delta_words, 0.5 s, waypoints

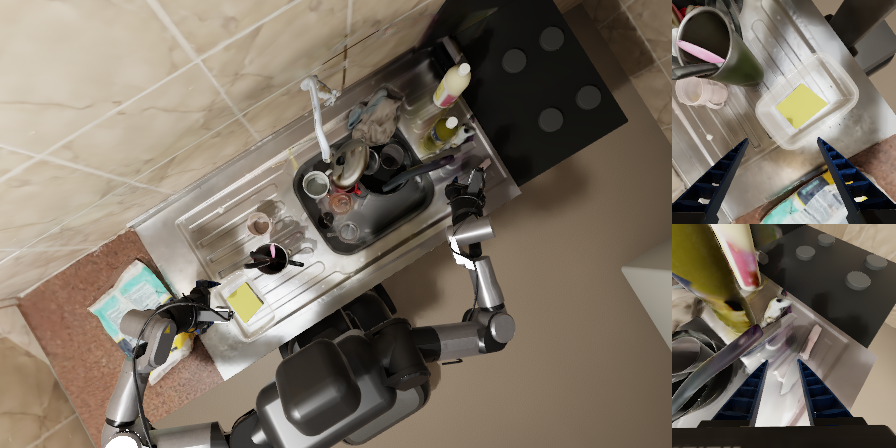R 420 1314 195, 18 74 64, 97 -3 -24, 41. L -366 1244 -185, 34 93 11, -4 13 -99, 95. Camera 1423, 0 100 4, 100 0 0

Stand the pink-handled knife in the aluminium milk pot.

R right 78 down 39 away 42 tipnear 3 cw 28 tipleft 4 open 1 L left 41 up 36 away 25 tipnear 2 ccw 34 tipright 14 open 1
